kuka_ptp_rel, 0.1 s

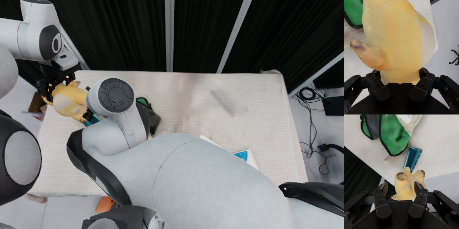R joints 44 16 7 -119 16 170 105, 455 294 248, 30 49 -82, -90 44 -7, 60. L joints 11 21 6 -105 15 106 80, 504 468 190, -40 17 -90, -82 37 44, 77. Camera 193 16 851, 37 2 -93, 8 -100 1

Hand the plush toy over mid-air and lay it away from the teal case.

R: PTP_REL {A1 0.80, A2 1.66, A3 -0.68, A4 0.91, A5 -0.71, A6 1.02, A7 0.87}
R: GRIP(60.3)
L: GRIP(37.5)
